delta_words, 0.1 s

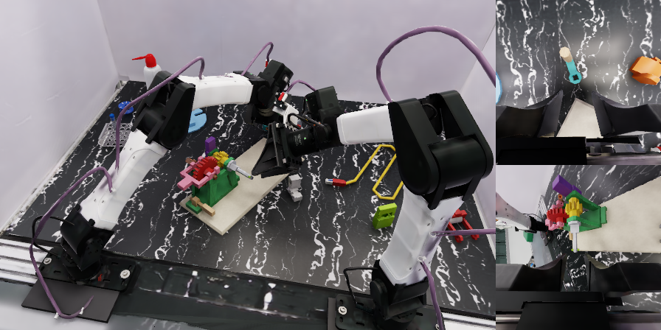R 31 596 613, -86 49 18, 50 68 54, 39. L 57 671 885, 14 71 70, 97 4 -23, 63. Camera 716, 0 69 72, 100 0 0

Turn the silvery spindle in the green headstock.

R left 7 down 4 near 3 tipnear 2 ccw 3 open 1 L right 0 open 1
